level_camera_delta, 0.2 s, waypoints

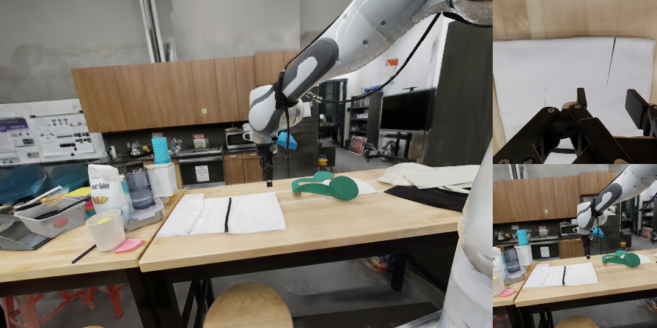R 67 247 655, 4 99 15, -6 15 -99, 45. Camera 411, -2 25 97, 100 9 0

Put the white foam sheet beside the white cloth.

R540497513499497504501
